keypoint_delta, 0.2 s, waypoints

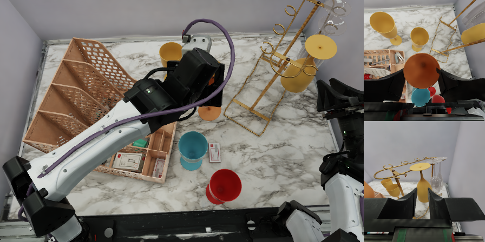R 368 499 320, -18 -26 95, 98 6 20, 29. L 50 540 330, 33 61 72, 94 -22 -25, 83. Camera 797, -1 92 40, 100 1 0

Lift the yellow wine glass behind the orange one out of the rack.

R499487531479501492487488497 L518526502447541489525499483
